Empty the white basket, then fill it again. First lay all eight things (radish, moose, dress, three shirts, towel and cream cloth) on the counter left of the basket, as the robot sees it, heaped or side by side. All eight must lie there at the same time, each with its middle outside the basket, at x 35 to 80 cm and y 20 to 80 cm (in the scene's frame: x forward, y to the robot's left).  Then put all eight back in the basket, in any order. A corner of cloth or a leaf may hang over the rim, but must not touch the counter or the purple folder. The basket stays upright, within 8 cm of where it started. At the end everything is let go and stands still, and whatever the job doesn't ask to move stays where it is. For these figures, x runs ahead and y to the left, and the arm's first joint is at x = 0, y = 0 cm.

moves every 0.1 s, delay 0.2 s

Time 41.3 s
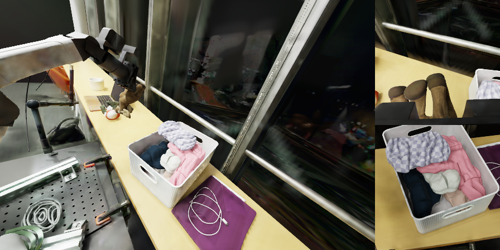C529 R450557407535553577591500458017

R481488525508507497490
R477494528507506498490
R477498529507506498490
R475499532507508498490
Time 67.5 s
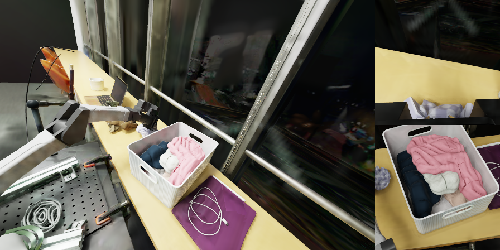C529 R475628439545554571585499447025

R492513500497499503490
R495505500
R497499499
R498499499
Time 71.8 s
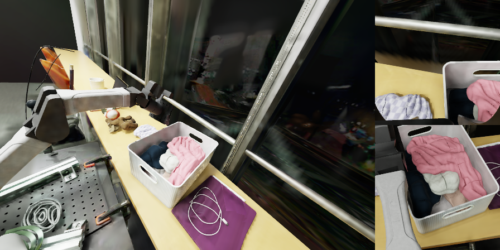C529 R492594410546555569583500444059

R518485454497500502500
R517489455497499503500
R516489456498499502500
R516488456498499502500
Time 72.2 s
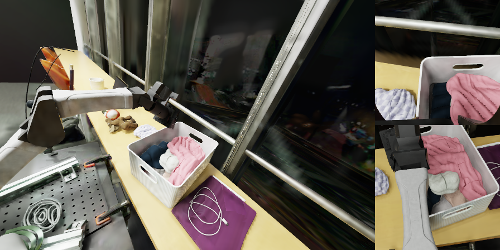C529 R501592397547557567582501442059

R516487457
R516488457
R514488460500499500500
R512488464
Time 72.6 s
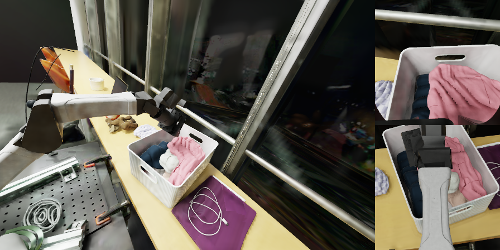C529 R508593384546560565581501442059

R508488470
R501488481
R499489484
R499489486
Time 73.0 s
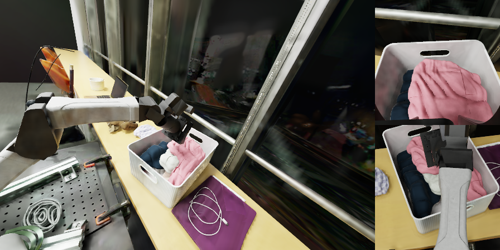C529 R515593374547560565581501441059

R500490484
R501490483
R501490483
R501490485500501501500
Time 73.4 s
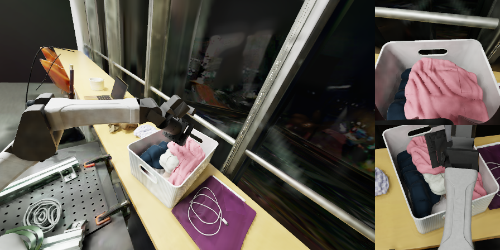C529 R516593371546560566582501442059

R500490486
R500490487
R500489489
R500489491
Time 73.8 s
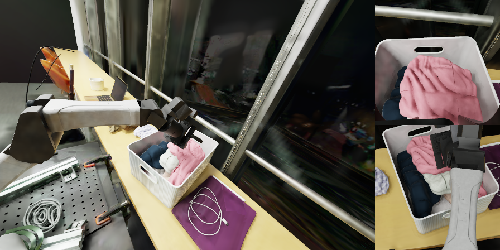C529 R517594368546561565581501442059

R499488493
R499488494
R499488494
R499488495
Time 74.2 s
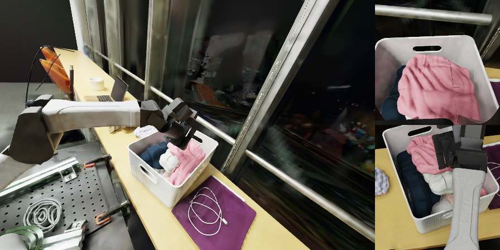C529 R517594367546561565581501442059

R500489495
R499493496
R498496498
R498497499
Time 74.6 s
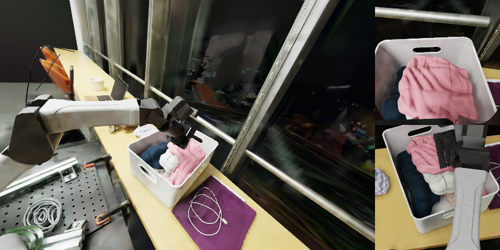C529 R517592366546560565581501442059

R498497500
R499496500
R499496501
R500498501
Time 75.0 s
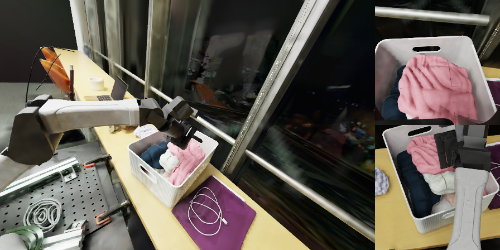C529 R517592366545561565581502442059

hold
hold
hold
R505511505
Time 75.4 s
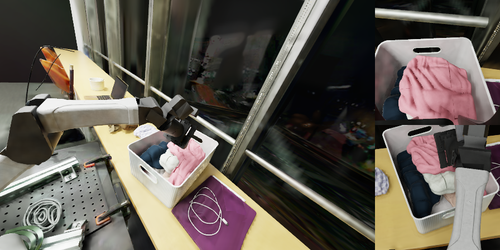C529 R517591366546560565581502442059

R510522510
R514533515
R518544519
R519552518
R516555518
R513551517
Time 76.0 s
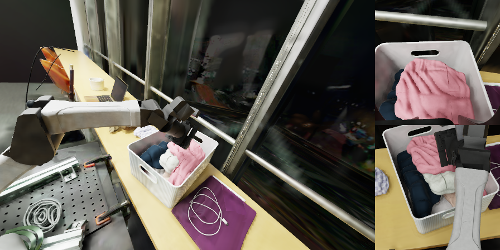C529 R520593367547558566581500442059

R512546517
R512544515
R512548514499502502500
R509547511498502503500
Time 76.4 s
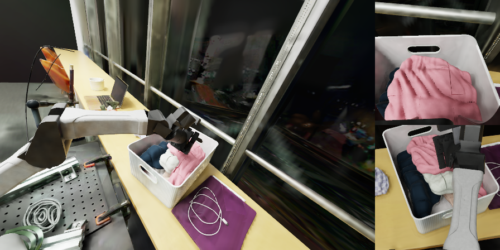C529 R523601371546558567582500443059

R507544508498502504500
R504537506498502504460
R504530505498502503460
R504528505498502503460
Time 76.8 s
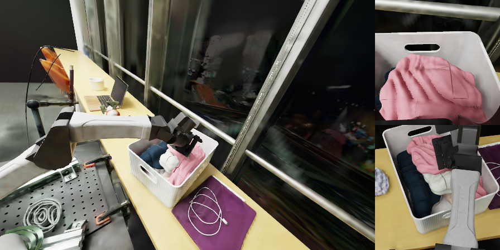C529 R525607373546558567582500443053

R503528505498502503460
R503527505498502503460
R503526505498502502460
R501512504500501501490
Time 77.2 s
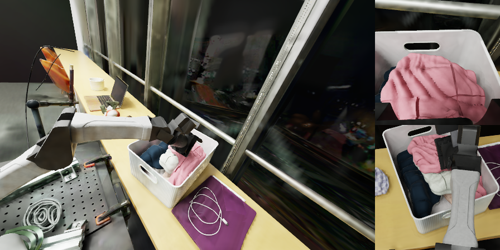C529 R525608373546559566582501442043

R499498500501501501490
R496481496502501500490
R494465494504501498490
R493454494505501497490
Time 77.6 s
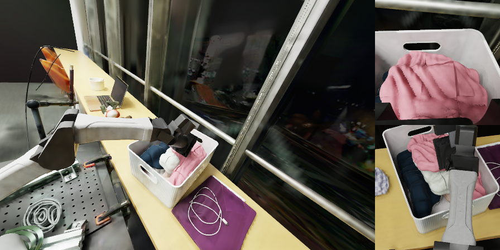C529 R525609375547558566582501442043

R491445494506500496490
R491448495506499496490
R492457496505499497490
R493467496504499498490
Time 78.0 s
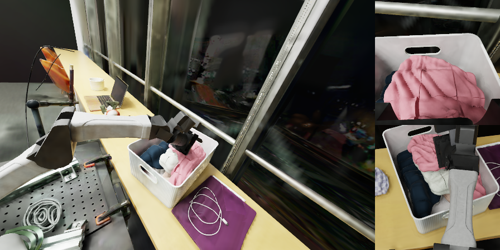C529 R525605374548557567581501441043

R494473496503499498490
R494474496503499498490
R494474496503499498490
R495475496503499498490
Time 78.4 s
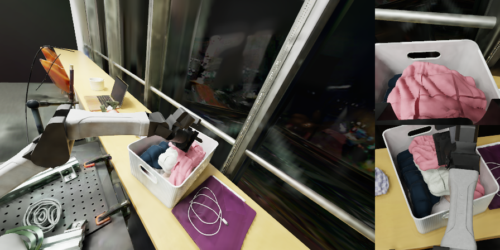C529 R524602375549555568581501441043

R497482497
R499492497
R500504498
R501510499
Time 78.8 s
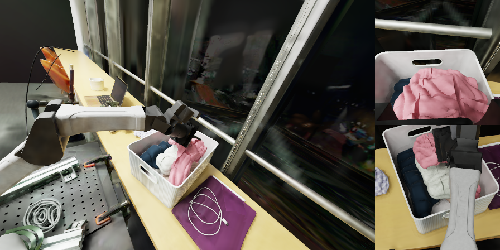C529 R523594374549552570581501442043

R501510500
R501506501
R501506501
R501506501
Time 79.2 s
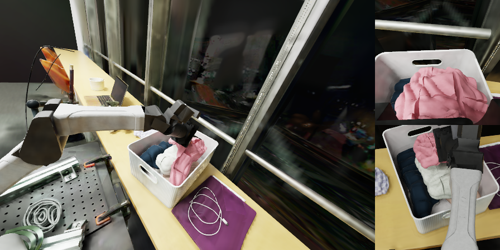C529 R523594374549552570581501442043

R501506501
R501506500
R501506501
R501506501
R498490499501500499490
R495474498503500498490
R490451496507500496490
R486428494510500493490
R487429494509500492490
R487421494511499490490
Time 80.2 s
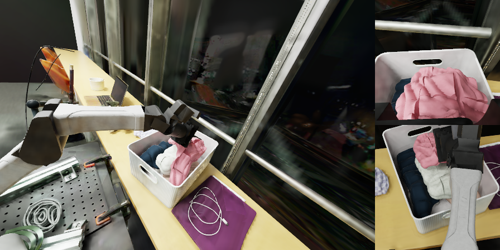C529 R522593374549552570581503442043

R486423494511499489490
R490442496509499492490
R493456497506500493490
R496468499505500494490
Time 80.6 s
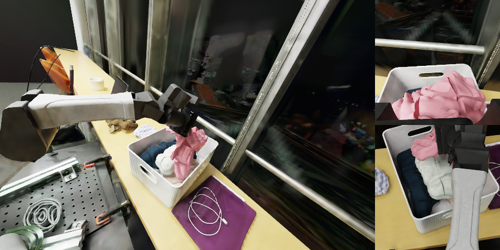C529 R519577372551543574581503442043

R497474499504500495490
R498474499503500495490
R498475499503499494490
R498475499503499494490
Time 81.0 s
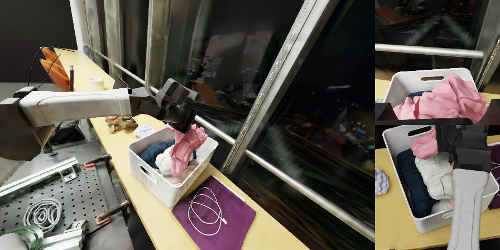C529 R518574372552541575581504441043

R498476499503499494490
R499480499502500495490
R500490499501500497490
R502500500
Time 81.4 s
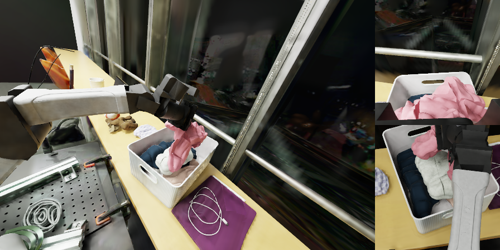C529 R518569372553538576581502442043

R502506500
R502507500
R502508500
R502508500
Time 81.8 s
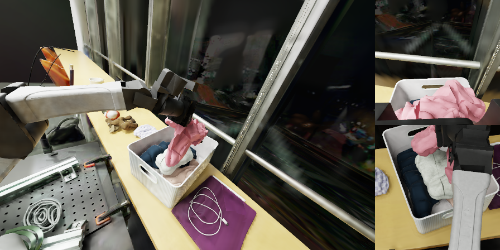C529 R517565372554535576582501442043

R501509500
R501508500
R501508500
R501508500
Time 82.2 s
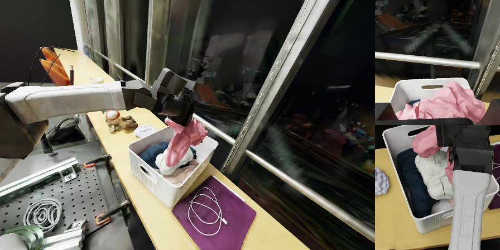C529 R517565372554535576582501442043

R501508501
R501508501
R501507500
R500504500
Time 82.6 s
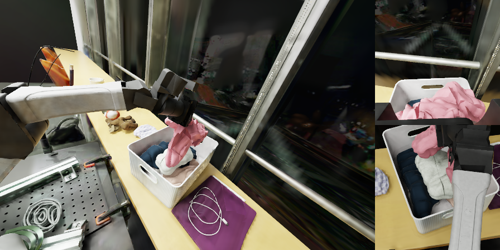C529 R518565372554535576582501442043

hold
hold
hold
hold
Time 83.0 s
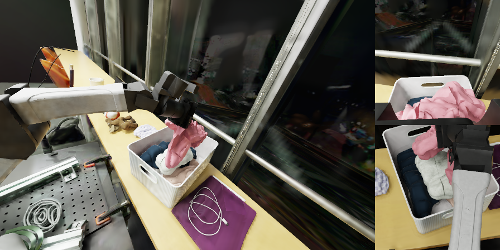C529 R518567372553537576581502442043

hold
R491487506501500499490
R481476512502500498490
R467464525504500497490
R455454536505500497490
R450452543506499496490
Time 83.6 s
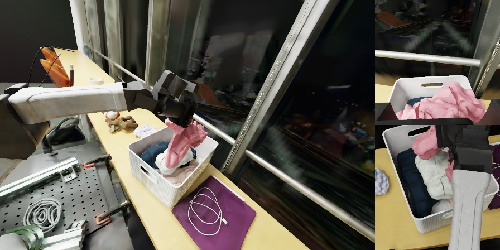C529 R517567372554537576581501441043

R453455541507499496490
R462462534507500496490
R476470521506502497490
R482475520506503496490
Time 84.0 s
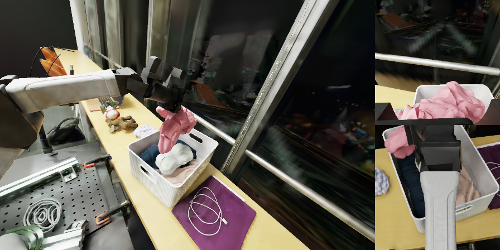C529 R503560388550535579584501446043

R482476524506503495490
R477477533507502495490
R478478530507501495490
R477480534508500496490
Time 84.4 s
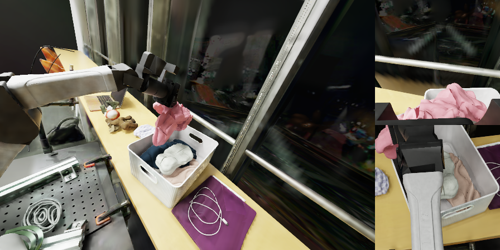C529 R499559395552534579583501445043

R480483534508500496490
R480486537508501496490
R487489529507502496490
R486494533507501496490
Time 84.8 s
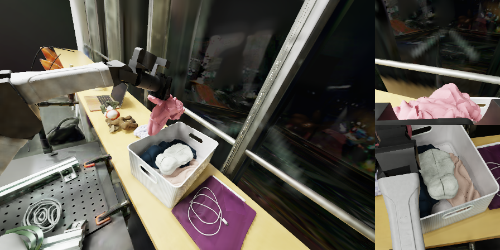C529 R490556406550529582585500448043

R484497536507501497490
R482500541508500497490
R484501535507500498490
R484505534506500498490
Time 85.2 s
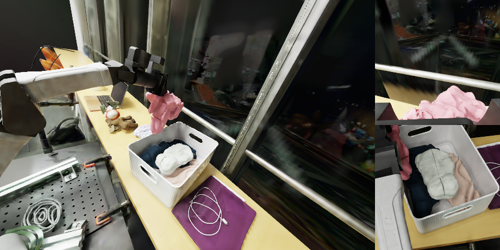C529 R485555415550524583585499448043

R485508532505501499490
R484513535505501499490
R491512526504501500490
R490519524502501501490
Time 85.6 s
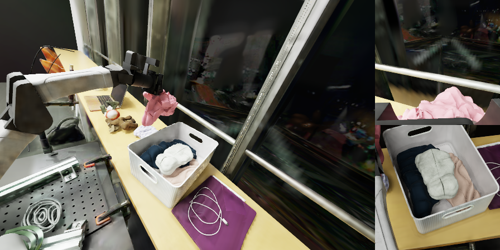C529 R479559425549522585587499450043

R490523522500501502490
R490523521500502502490
R491532518497502503490
R491538516496501504490
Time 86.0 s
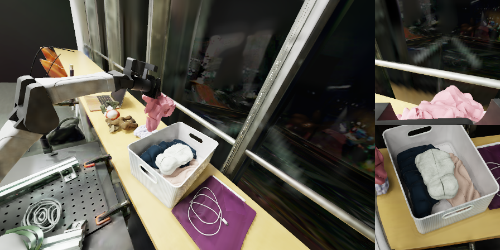C529 R476566432548524584587499450043

R492536513496501504490
R493540511495501505490
R494547510493502506490
R493550510493501506490
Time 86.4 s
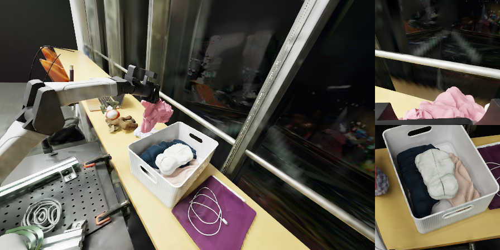C529 R474576436548530583587499450043

R491554510492501507490
R490553509492501506490
R490548508493501506490
R489549507493501506490
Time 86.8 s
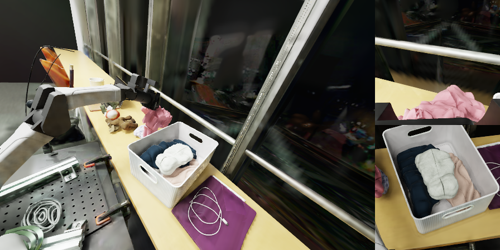C529 R474589438547537580587499450043

R490548507493501506490
R490545506494501505490
R491538505495501504490
R491531505496501504490
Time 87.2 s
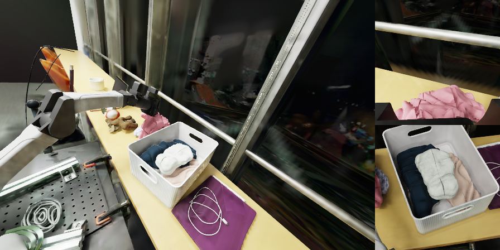C529 R473602440545544578587499450043

R492527504497501503490
R492526504497501503490
R493524504498501503490
R493523504498501503490
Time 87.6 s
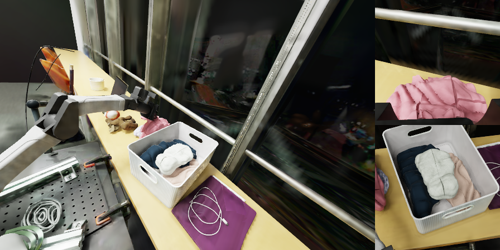C529 R472609440544548576587499450043

R494522504498501502490
R494522504498501502490
R494522504498501502490
R494520504
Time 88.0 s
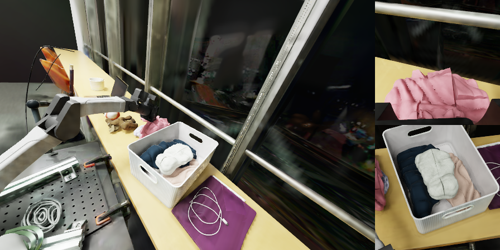C529 R471612441544549575587499450043

R494517503
R495514503
R495512502
R495513502
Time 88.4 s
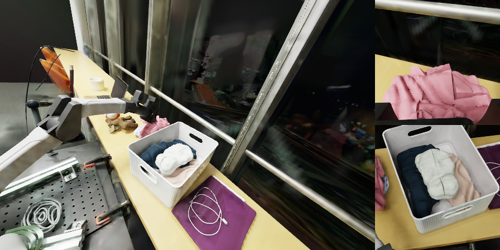C529 R471614441543550575587499451043

R495513502
R495513502
R495513501
R496512500
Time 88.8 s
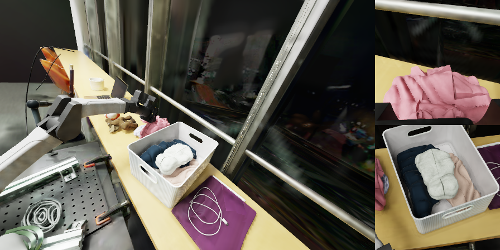C529 R471614442543550575587499450043

R498510498
R500507498
R501504498
R500504498
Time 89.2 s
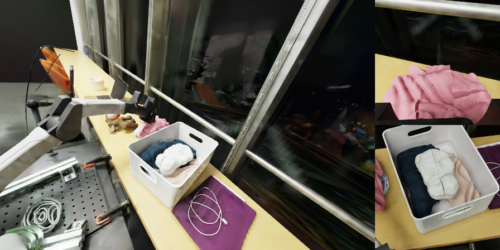C529 R469616442543550575587500450043

R500503498
R500503498
R500503498
R499503498
R499503499
R499503499
R500502499
R500502499
hold
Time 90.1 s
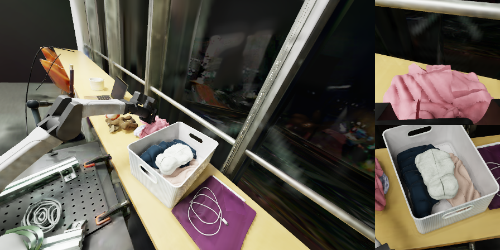C529 R469617442543550575586500450043

hold
hold
hold
hold
hold
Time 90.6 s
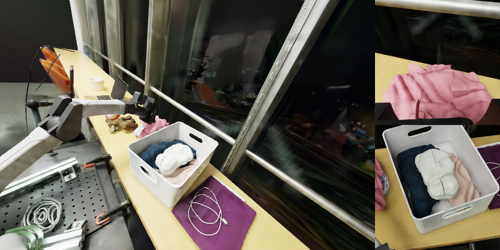C529 R469617442543551575586500450043

hold
R500505500
R500510500
R500514500
R500519500
R499518499500500501515
R498515498499500501515
R498513497498500501515
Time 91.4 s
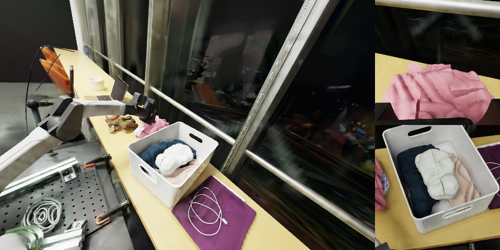C529 R469618443543549575587500450043

R499509498
hold
hold
hold
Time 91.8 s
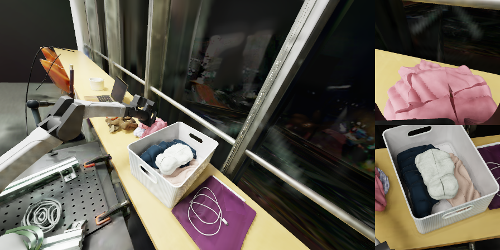C529 R468622442543551574587500450058

hold
R501483500502500499500
R501466500
R501443500506500497500
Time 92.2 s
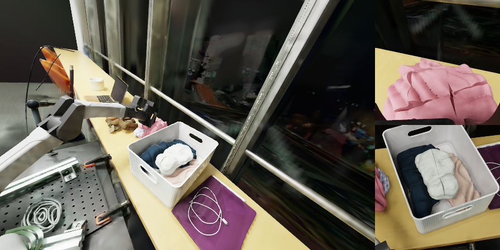C529 R468623442543551574587500450058

R501420501510500495500
R502424503511500494500
R503426504512500494500
R508409499514500492500
